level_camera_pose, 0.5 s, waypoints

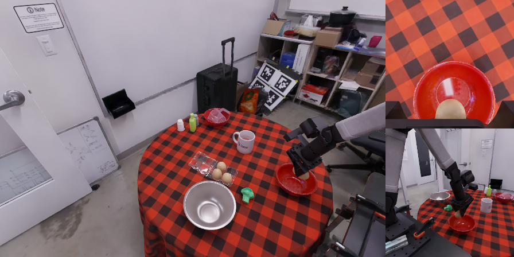R 411 650 494, -18 93 31, 87 0 49, 42. Camera 761, -3 63 78, 100 5 0
R603662374482593531587500549042

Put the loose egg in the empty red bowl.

R604677373483594530587500549039
